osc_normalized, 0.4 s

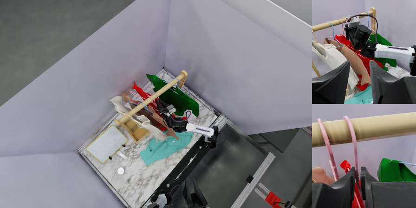R 488 -170 504, 90 -29 33, -28 -96 -7, 12. L 50 59 628, 71 -66 25, -66 -75 -10, 35. Camera 286 58 1478, 19 -20 -96, -73 -68 0

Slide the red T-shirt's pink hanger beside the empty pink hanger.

[0.000, 0.005, 0.007, 0.005, 0.006, 0.002, 1.00, 0.000, 0.000, 0.000, 0.000, 0.000, 0.000, 0.21]
